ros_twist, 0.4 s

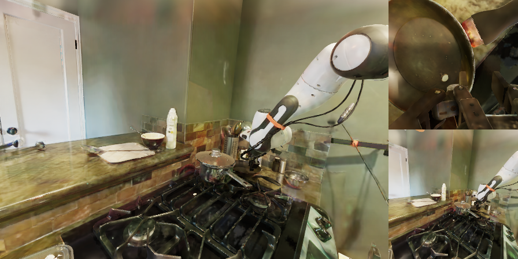R 518 -377 85, 20 -30 -93, -56 75 -36, 31. Camera 205 491 439, 64 -75 -19, -75 -66 7

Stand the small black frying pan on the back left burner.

twist: {linear: {x: -0.001, y: -0.001, z: -0.003}, angular: {x: 0.00, y: 0.00, z: 0.00}}
gripper: {position: 0.032}
